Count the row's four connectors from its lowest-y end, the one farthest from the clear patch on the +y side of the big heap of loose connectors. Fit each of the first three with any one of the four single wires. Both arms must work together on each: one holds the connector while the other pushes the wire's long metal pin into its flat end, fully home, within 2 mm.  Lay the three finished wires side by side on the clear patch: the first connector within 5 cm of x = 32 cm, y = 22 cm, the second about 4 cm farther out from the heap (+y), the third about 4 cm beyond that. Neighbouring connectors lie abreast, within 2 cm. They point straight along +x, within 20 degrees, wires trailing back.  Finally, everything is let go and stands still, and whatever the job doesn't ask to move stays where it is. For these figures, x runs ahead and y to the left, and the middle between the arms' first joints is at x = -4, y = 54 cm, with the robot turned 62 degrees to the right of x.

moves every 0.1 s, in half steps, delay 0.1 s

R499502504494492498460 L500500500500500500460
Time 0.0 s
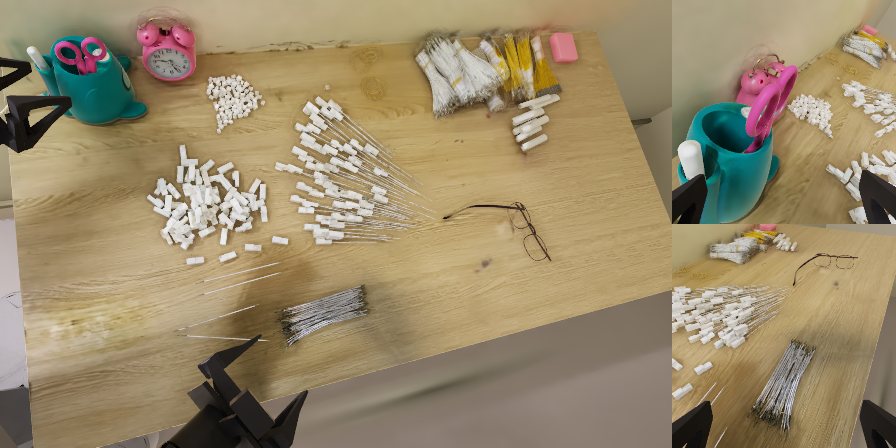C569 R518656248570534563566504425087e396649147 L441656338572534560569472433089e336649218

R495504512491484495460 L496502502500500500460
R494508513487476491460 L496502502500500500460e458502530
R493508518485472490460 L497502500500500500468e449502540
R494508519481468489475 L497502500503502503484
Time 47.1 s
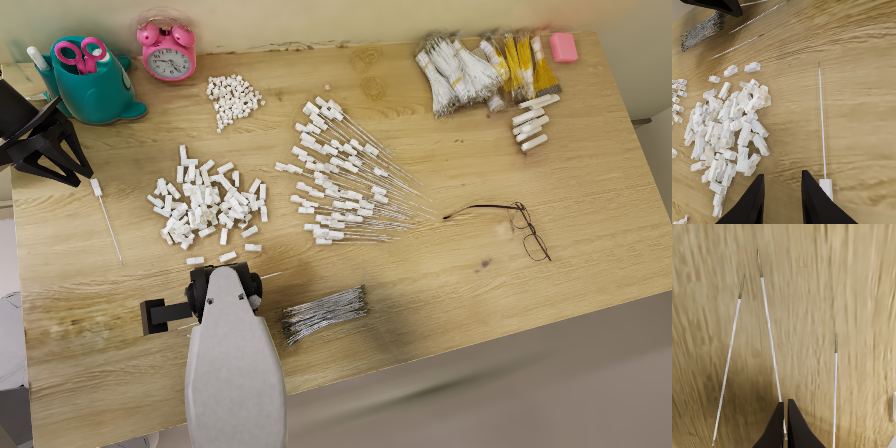C569 R500687268500600501480499598003e512616161 L450675312566558451426559469022e318647286

R492506491499492502516
R492506491500492500511
R494506492500494500500
R494506492500492500500
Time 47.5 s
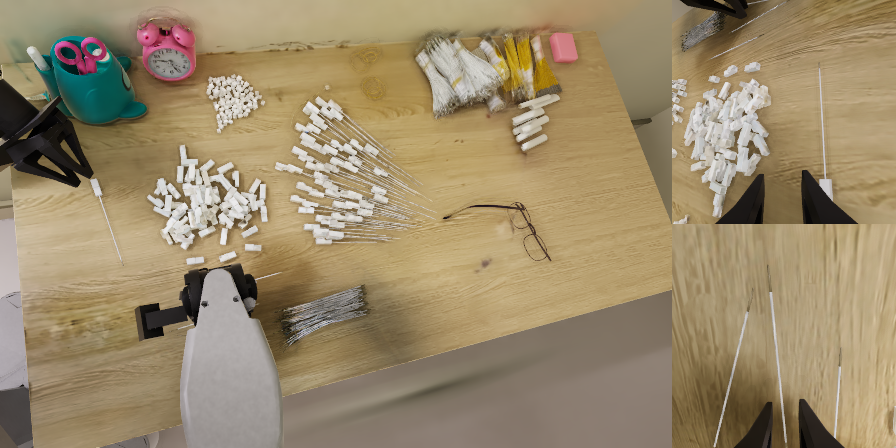C569 R498688267500600500476500597016e512615160 L450675312566558451426559469022e318647286

R492506493500492500500
R491508492500494500500
R492510493501494498500
R494510492
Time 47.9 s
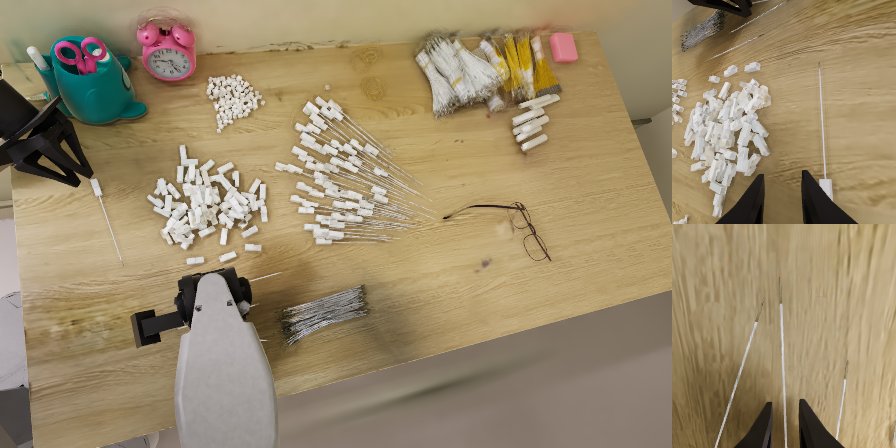C569 R497689266500600500472500596016e512615160 L450675312566558451426559469022e318647286

R497512495
R501514498
R501514498500498500500
R498516499
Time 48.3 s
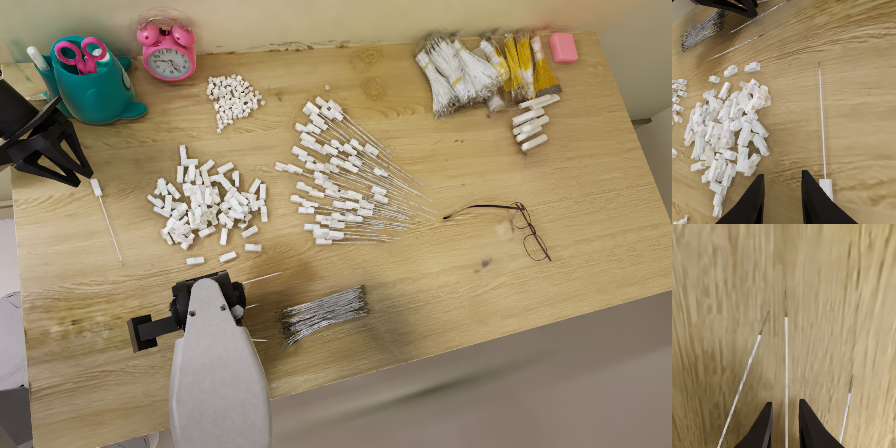C569 R496691265501600501470499595016e512616159 L450675312566558451426559469022e318647286

R500518500
R500516500
R499514502
R499516502
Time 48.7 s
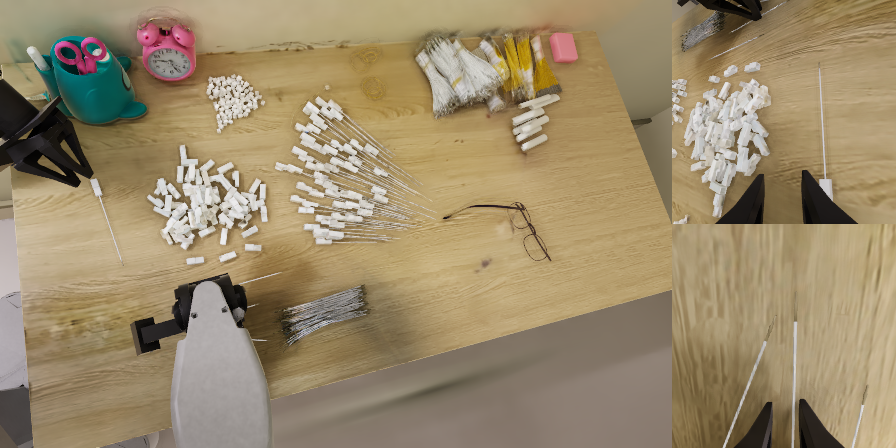C569 R497693264501600500470500595016e511616159 L450675312566558451426559469022e318647286

R500500500
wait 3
R498502506
R495502512
R496502510
R498502509
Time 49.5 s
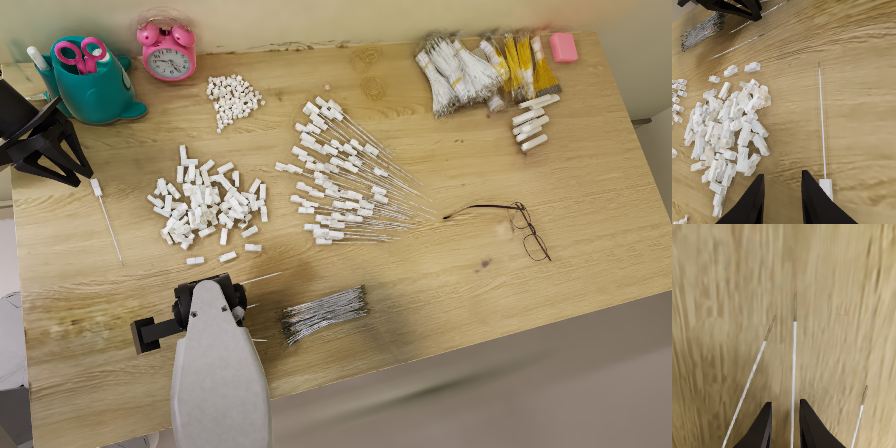C569 R496693265501600499470501595017e511616159 L450675312566558451426559469022e318647286

R498508509
R496514507
R496514507502500501495
R498512509503500500495
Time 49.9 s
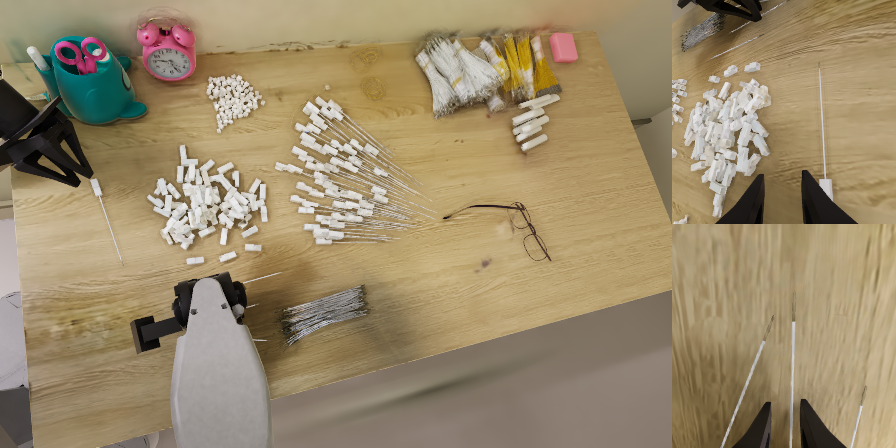C569 R496693265501600499470501595017e511617160 L450675312566558451426559469022e318647286

R496512507503500500495
R498512509503500500495
R496512510504500501495
R496512510504500501495
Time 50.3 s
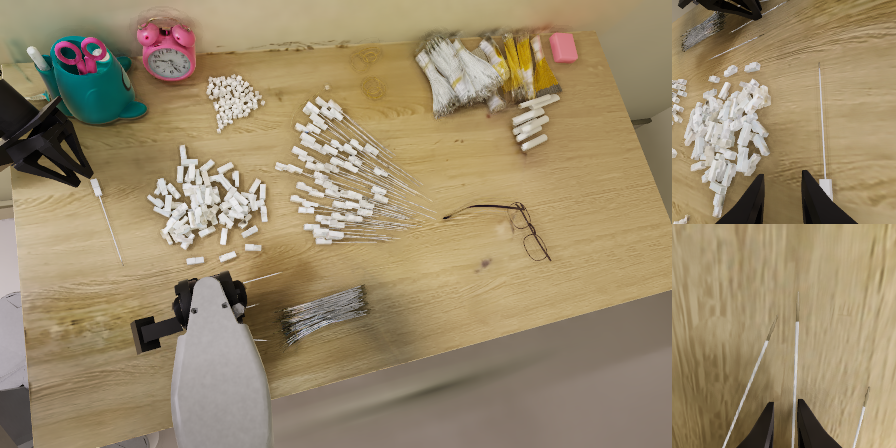C569 R497693264501600498469502595013e511617160 L450675312566558451426559469022e318647286

R496512510504500501495
R495512512504500501495
R494512513507500501495
R495512515507500501500
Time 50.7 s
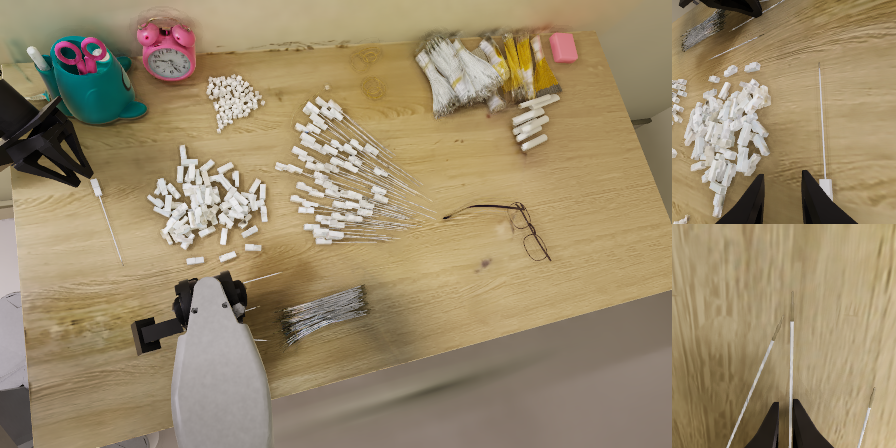C569 R497693263502600496470504595005e511617160 L450675312566558451426559469022e318647286

R494512516507500501500
R493512518507500501500
R493512518507500501500
R494512519507500501500
R494512519509500502496
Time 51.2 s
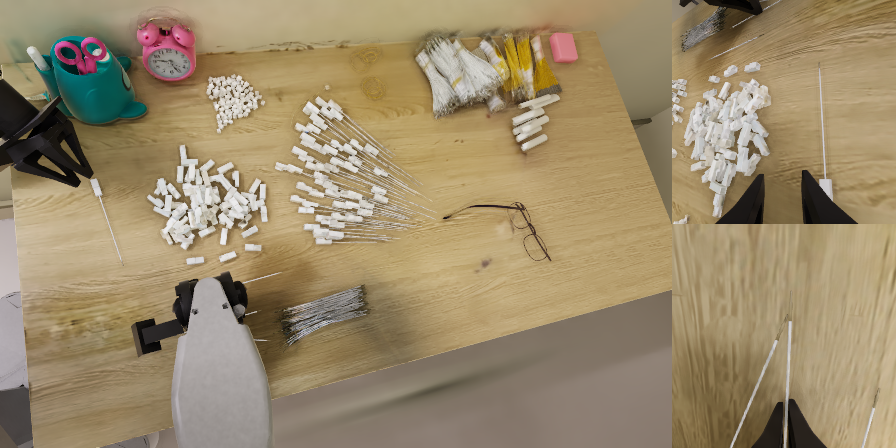C569 R497693263502600496470504595003e511616160 L450675312566558451426559469022e318647286

R493512518507500501500
R493512520509500502500
R493512520509500502500
R493512520509500502500
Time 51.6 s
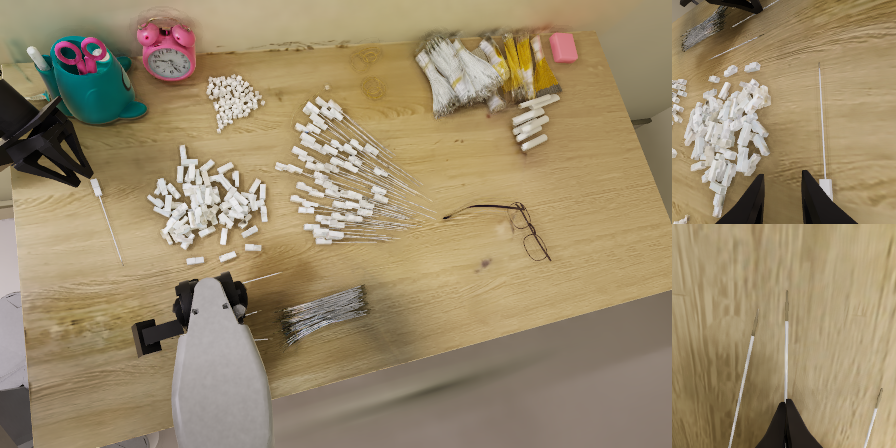C569 R497693263502600496470504595000e511616160 L450675312566558451426559469022e318647286

R494500522509500502509
R497488521509500502500
R500478524509506502500
R508470509500510500500
R511470509500514500500
R512470513503516500500
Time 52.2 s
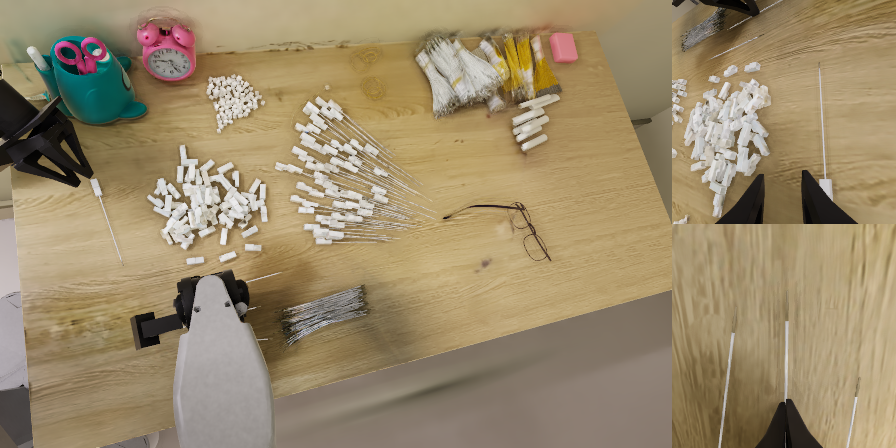C569 R497690266500600499476501597001e511616160 L450675312566558451426559469022e318647286

R506484508501510498500
R502494501
hold
hold
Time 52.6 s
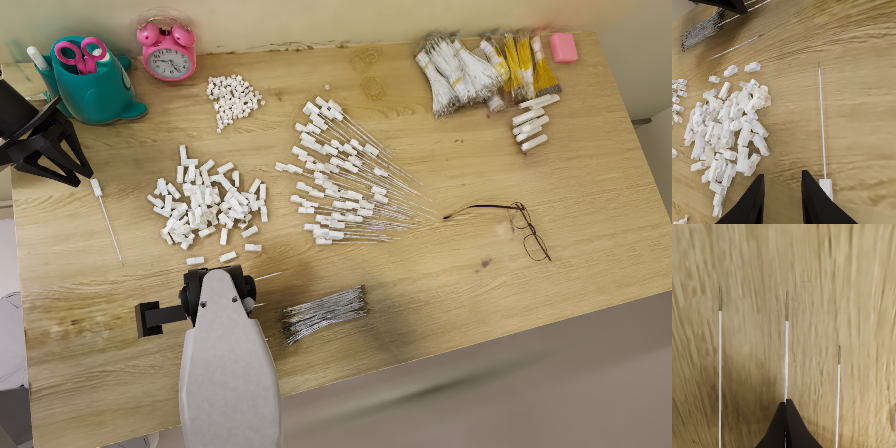C569 R498688267501600500480500598001e512616162 L450675312566558451426559469022e318647286

R511492518
R521488534500502500500
R531488556502514501500
R540490564500526500500
R533494550500522500500
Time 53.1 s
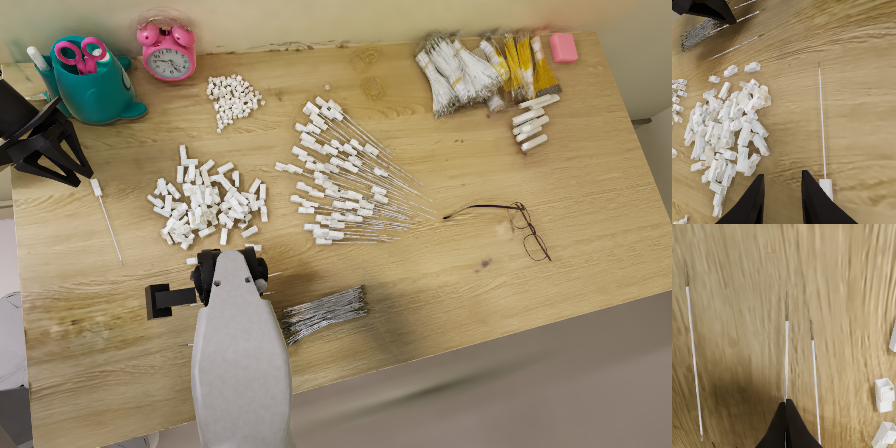C569 R504686275501600500489500599001e512617167 L450675312566558451426559469022e318647286

R524498542502520501500
R524500537500522500500
R524502534500520500500e504496535
R516506527500512500500e506494529
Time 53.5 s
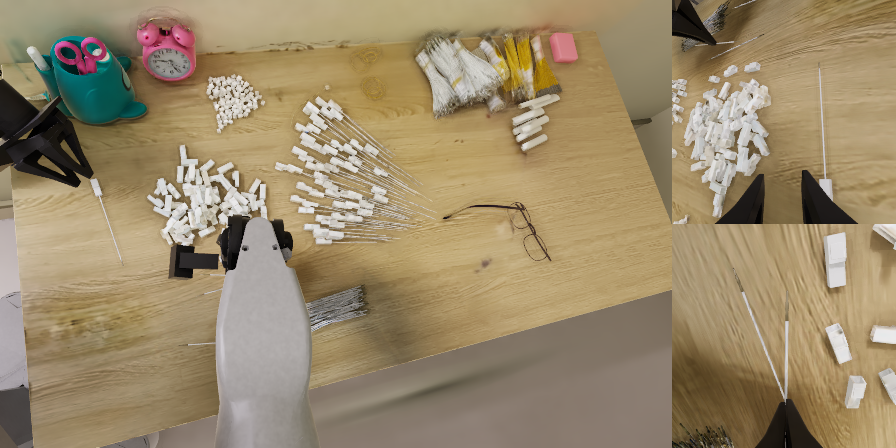C569 R509686282500600500504500600001e512618174 L450675312566558451426559469022e318647286

R517502526501508498500
R514506520500506500500
R508506512
R505508510
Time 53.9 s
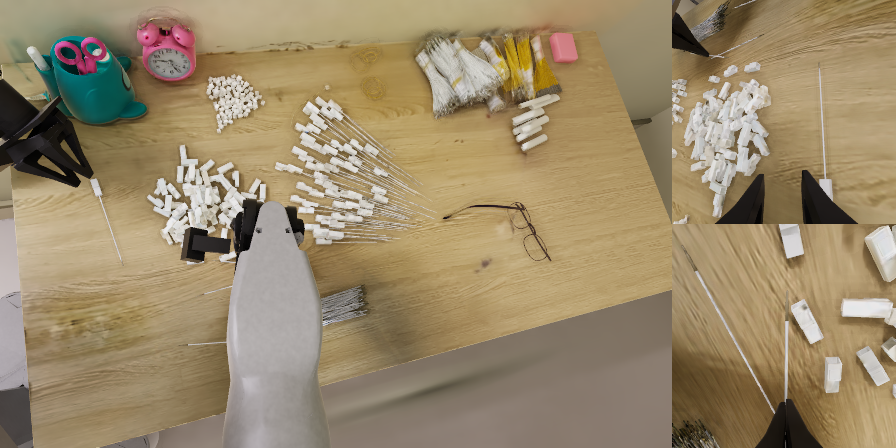C569 R511687286501600500508500600001e512617178 L450675312566558451426559469022e318647286

R503512508
R505514510
R505512510
R503510508e505494510
